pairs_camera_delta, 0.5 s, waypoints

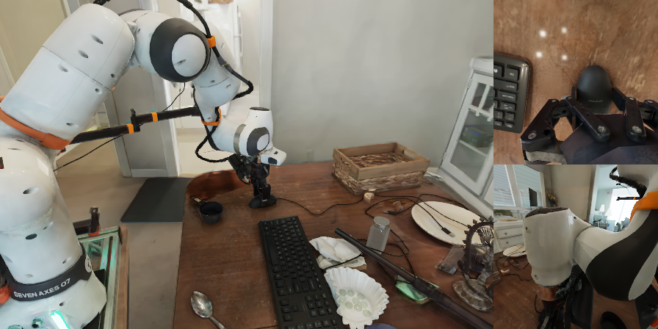R 48 129 1037, 2 89 46, -32 -43 85, 61. Camera 617, -2 -89 -46

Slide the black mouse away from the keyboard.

position x=-3 y=-10 z=+27 rotation rx=+0.5 ry=+1.5 rz=+1.0 grip=-40
